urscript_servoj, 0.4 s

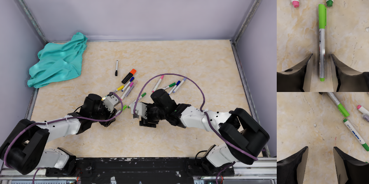R joints 45 82 37 1 -24 -41, 213 -21 68, 15 75 -64, 97 0 22, 51. L joints -29 78 22 9 12 13, 243 134 18, 48 -52 -71, -73 -68 1, 31. Camera -156 -26 969, 49 2 -87, 0 -100 -3
servoj([0.7910, 1.4368, 0.6455, 0.0103, -0.4220, -0.7145]) # right
rq_move(106) # right
servoj([-0.5034, 1.3542, 0.3922, 0.1578, 0.2179, 0.2265]) # left
rq_move(164) # left

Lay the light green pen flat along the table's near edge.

servoj([0.7910, 1.4368, 0.6455, 0.0103, -0.4211, -0.7145]) # right
rq_move(109) # right
servoj([-0.5066, 1.3559, 0.3924, 0.1478, 0.2140, 0.2261]) # left
rq_move(255) # left
